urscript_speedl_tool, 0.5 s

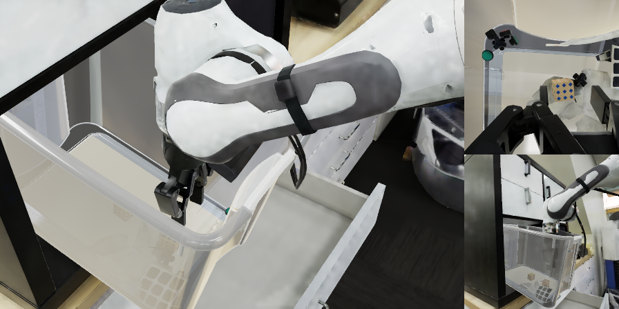R -68 650 582, -6 100 -4, -45 -6 -89, 49. Camera 784, 0 68 73, 100 0 0

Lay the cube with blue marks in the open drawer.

speedl(in_tool([0.000, 0.000, 0.000, 0.00, 0.00, 0.00]), a=5)
rq_move(114)
